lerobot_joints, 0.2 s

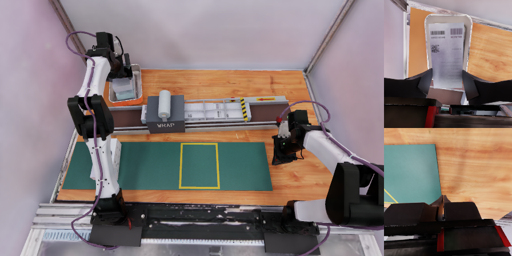R joints -1 81 44 -42 -9 -1, 223 -281 39, 18 16 -97, 3 -99 -16, 3. L joints 8 137 133 -50 -2 -4, 571 390 123, 57 12 -81, 21 -98 0, 79. Camera -111 20 855, 50 4 -86, 5 -100 -2
{"right_j1.pos": -0.8, "right_j2.pos": 80.9, "right_j3.pos": 44.1, "right_j4.pos": -41.9, "right_j5.pos": -9.4, "right_j6.pos": -0.9, "right_grip.pos": 3, "left_j1.pos": 7.7, "left_j2.pos": 137.1, "left_j3.pos": 132.8, "left_j4.pos": -49.6, "left_j5.pos": -2.2, "left_j6.pos": -3.5, "left_grip.pos": 92}

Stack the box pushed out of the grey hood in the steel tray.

{"right_j1.pos": -0.8, "right_j2.pos": 80.9, "right_j3.pos": 44.1, "right_j4.pos": -41.9, "right_j5.pos": -9.4, "right_j6.pos": -0.9, "right_grip.pos": 3, "left_j1.pos": 7.5, "left_j2.pos": 135.7, "left_j3.pos": 127.2, "left_j4.pos": -44.1, "left_j5.pos": -2.3, "left_j6.pos": -3.7, "left_grip.pos": 78}
